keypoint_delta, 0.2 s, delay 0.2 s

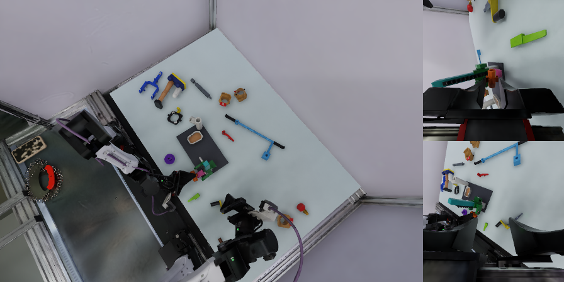R 92 762 -22, 13 58 80, 76 46 -46, 79. L -91 892 74, 91 39 -11, -40 91 -11, 31. Camera 955, 0 97 26, 100 0 0

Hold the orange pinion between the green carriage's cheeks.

R500500500496498502503502498 L505494499513477501499499501
